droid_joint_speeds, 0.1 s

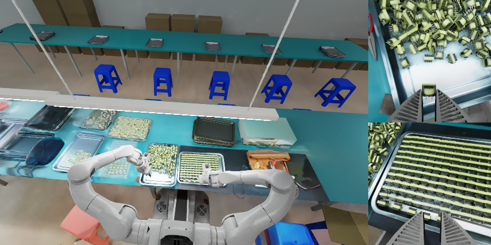R joints 56 -51 -160 -144 142 -4 -39, 418 -134 87, 38 17 -91, 25 -97 -8, 30. L joints -49 65 150 -113 -140 52 32, 416 274 67, 9 -10 -99, -24 -97 8, 23. Camera -93 -12 1260, 68 3 -74, 7 -100 3

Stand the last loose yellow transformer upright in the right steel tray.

[0.19, -0.31, -0.40, -0.02, -1.11, -0.20, 0.72, 0.75, 0.09, 0.50, -0.38, -0.39, 1.39, 0.28, -1.06, 0.86]
